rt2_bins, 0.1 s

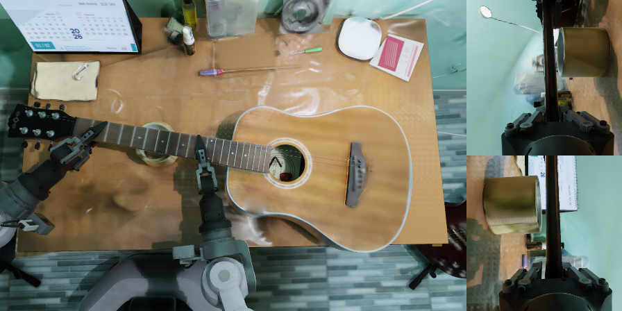R 469 -152 91, 98 18 -5, 5 -2 100, 28. L 500 49 97, 69 -72 -5, -5 2 -100, 20. Camera 299 -193 869, 18 -4 -98, -1 -100 4

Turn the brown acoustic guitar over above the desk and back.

0 134 130 136 131 138 129 255 134 130 138 131 138 129 255
